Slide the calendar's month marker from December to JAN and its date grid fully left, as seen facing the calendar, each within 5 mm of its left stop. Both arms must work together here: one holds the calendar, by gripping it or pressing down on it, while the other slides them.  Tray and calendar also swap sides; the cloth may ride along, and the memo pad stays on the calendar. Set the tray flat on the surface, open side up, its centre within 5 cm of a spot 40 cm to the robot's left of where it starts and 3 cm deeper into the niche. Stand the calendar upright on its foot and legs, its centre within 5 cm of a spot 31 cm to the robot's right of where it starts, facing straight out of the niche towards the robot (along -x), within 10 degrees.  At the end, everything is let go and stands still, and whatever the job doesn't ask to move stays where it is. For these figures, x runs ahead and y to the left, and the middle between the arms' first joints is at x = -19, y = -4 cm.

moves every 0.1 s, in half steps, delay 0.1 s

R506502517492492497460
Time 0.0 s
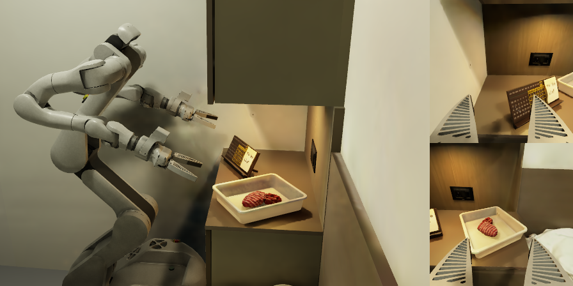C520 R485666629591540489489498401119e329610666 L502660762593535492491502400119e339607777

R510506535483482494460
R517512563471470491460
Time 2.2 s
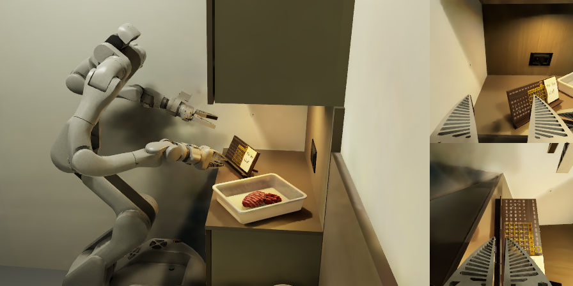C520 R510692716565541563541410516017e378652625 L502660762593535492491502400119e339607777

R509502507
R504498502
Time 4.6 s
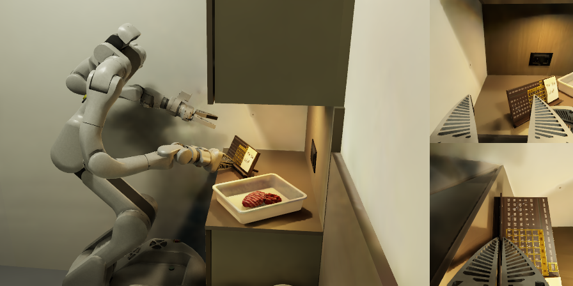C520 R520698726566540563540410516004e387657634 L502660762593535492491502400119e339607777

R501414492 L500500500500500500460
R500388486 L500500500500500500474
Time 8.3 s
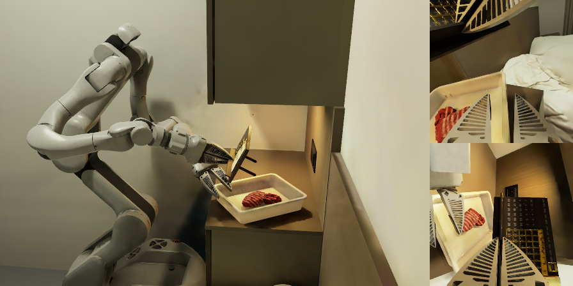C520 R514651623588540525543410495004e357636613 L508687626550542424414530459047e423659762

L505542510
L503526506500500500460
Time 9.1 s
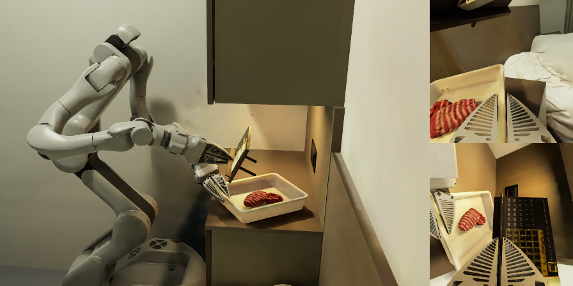C520 R514651623588540525543410495004e357636613 L509693627550542424414530459017e422659764

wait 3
L509498527500496500490
L519494550500490500490
R501508510 L533494583500474500490
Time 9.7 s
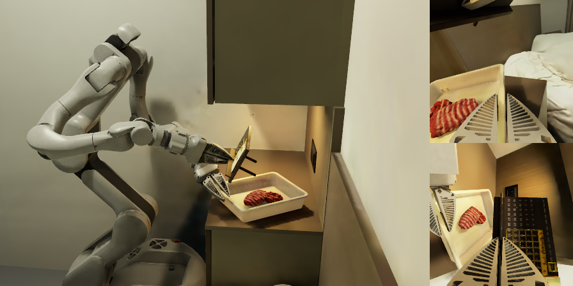C520 R514651623588540525543410495004e357636613 L510693630552542426415530458017e420659765

R502514518 L544494606500460500490
R503524528 L542498612498456500490
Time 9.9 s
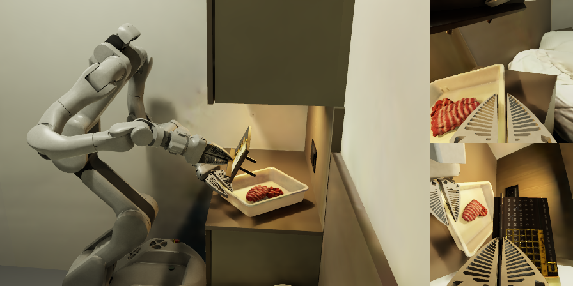C520 R514652625588541526543410495004e357636614 L515693640560543432420530449017e416659767

R506530536 L542496610498456500490
R507538548 L546496608498458500490
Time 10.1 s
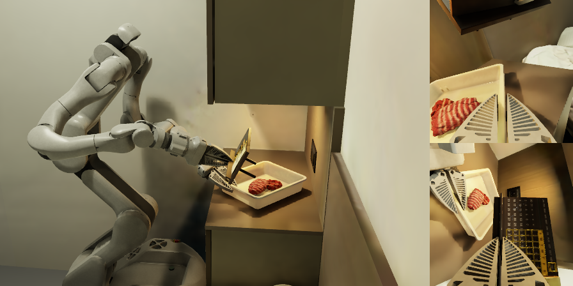C520 R515655628588541526543410495004e357636615 L519693652570543442429530437017e408659767

R508540551 L552496607498458500490
R510538553 L558494606498458500490
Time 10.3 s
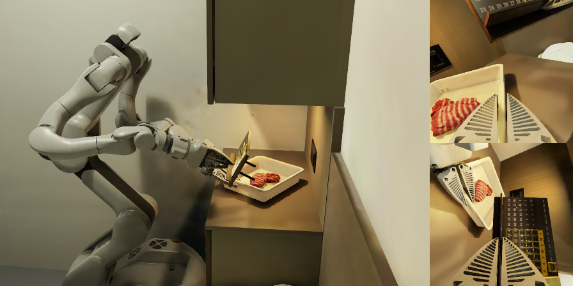C520 R515660634587541526544410495004e356637617 L524693663577542453439530427017e403659766

R512538553 L560494606498458500490
R512538553 L563494604500458500490
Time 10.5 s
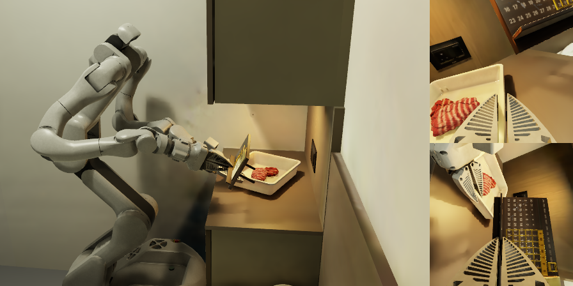C520 R515666640587541526544410495004e355638620 L530693674583543465450530418017e400658763

R514538551 L565496600500458498490
R512534539 L567494595498460498490
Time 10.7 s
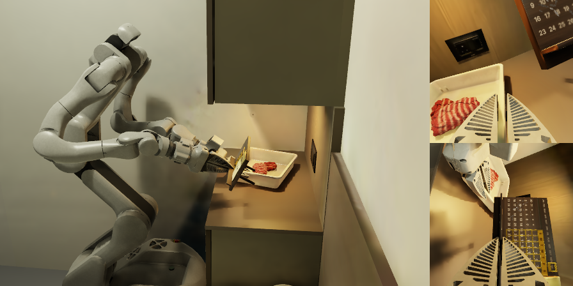C520 R516670646587541526544410496004e355639622 L536693685588543478463530412017e399658758

R511526531 L566494591498462498490
R510516521 L549498567498476500490
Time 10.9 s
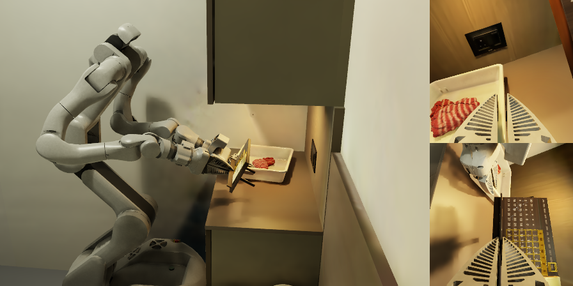C520 R516673650587541526544410495004e356640624 L541693693590542487473530409017e399658755

R509510513 L535500543498490500490e530506513
R506502503 L518500518e522506520
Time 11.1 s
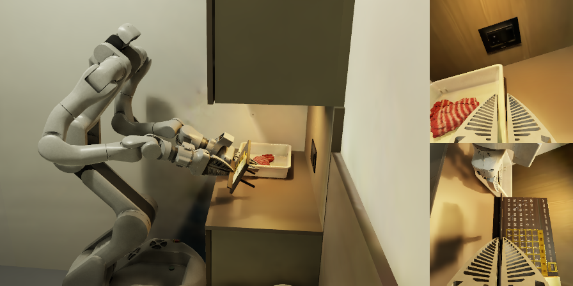C520 R517676653587541526544410495004e356641625 L547693701591542496482530406017e401658752

R506498497 L509498511
R506496497 L505500506
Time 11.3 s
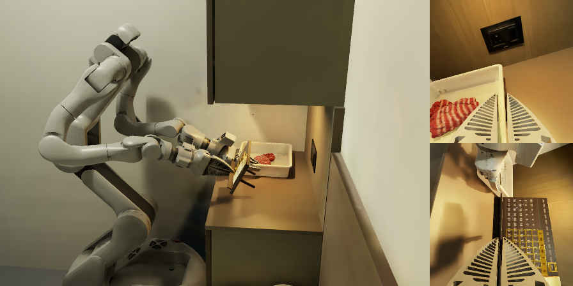C520 R517677654587541526544410495004e356642626 L548693703591542497483530406016e403658754

R506496497 L502500504
R504494498 L502500504
R504496498 L502500504
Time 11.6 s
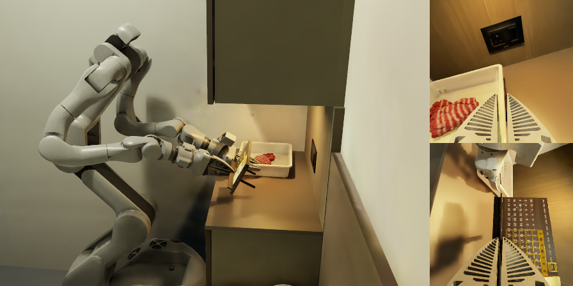C520 R517677654588541526543410495004e356642626 L549693703591542497483530406016e404658754

R502496498
hold
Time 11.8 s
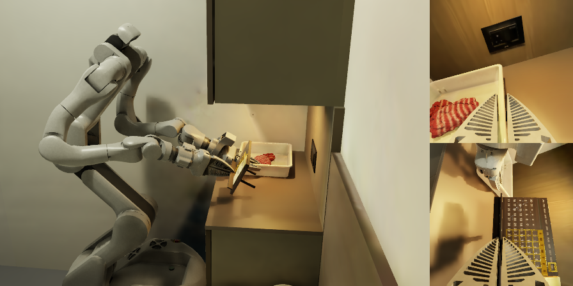C520 R517677653588541525543410495004e356642626 L549693703591542497483530406016e404658754

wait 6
R500522500 L500500500500500500524
R500546500 L500500500500500500524
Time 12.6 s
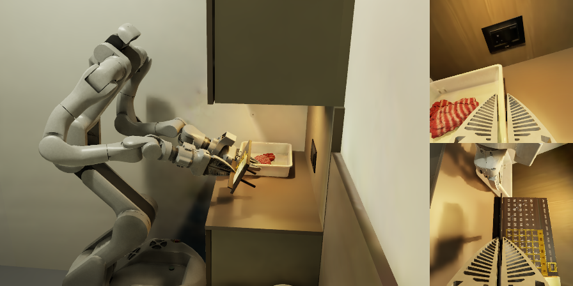C520 R518676653588540525542410495004e356642626 L549693703591542497483530406018e404658754

R498576502500496502496 L501476492499502494520
R498588502 L502452482499504488500
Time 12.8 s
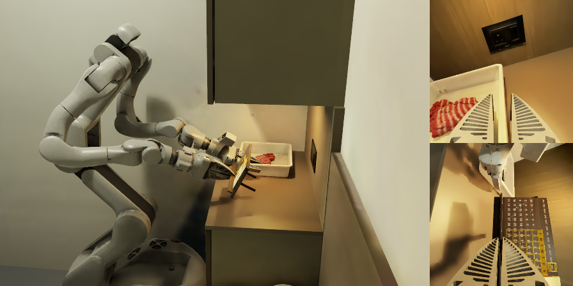C520 R518680653588540525542410495004e356642626 L549693704591542497483530406036e404659754

R498582502 L485422469486512481463e478500543
R498568502500496500496 L466404463476520478463e454496563
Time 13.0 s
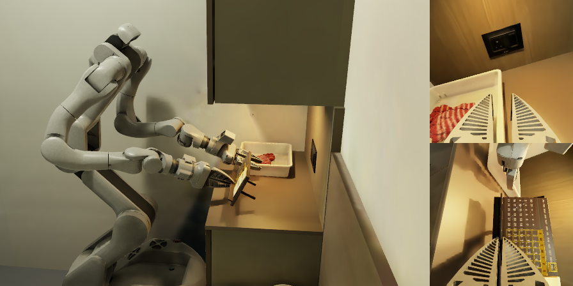C520 R517690653588540526543410496004e358643626 L549687701592538494482528406028e403658756

R500544502 L440420464464528482483
R498528504 L422444462456532485500
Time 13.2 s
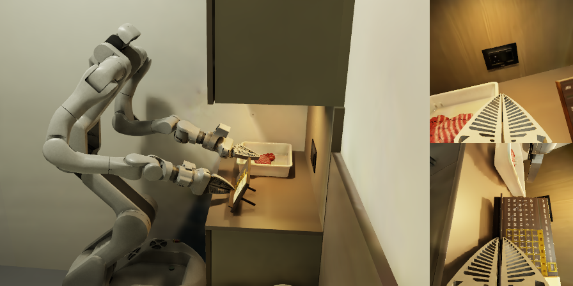C520 R517696652588540527542409496004e359643626 L545678697594530483477520405000e398658763

R501512506 L412454449455534489500
R498506504 L409458437455536493500
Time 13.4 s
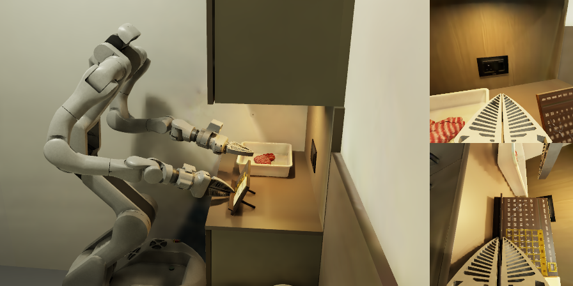C520 R518698652588540527542409496004e359644626 L538673693592521468466505406000e390655771

R498504504 L429468423466532498500
R496504504 L446482409476526503500
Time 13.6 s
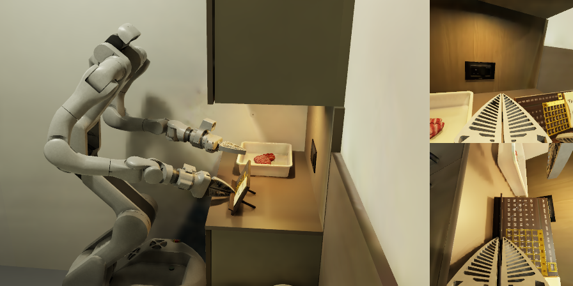C520 R518698652588540527542409496004e359644626 L530669686588514455455492411000e385653776

R496504504 L469492399487518509500
R496504504 L487496397495512511500
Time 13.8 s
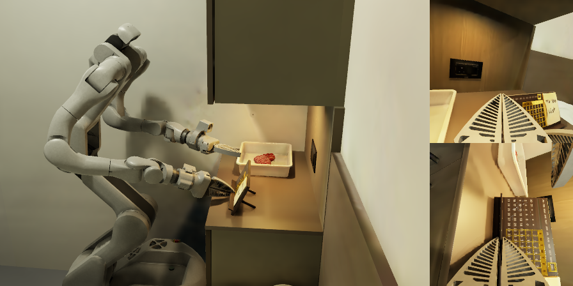C520 R518698652588540527542409496004e359644626 L524669677584513446448485416000e385653775

R498504504 L499500398499510512500
R498504502 L503504401501510512500
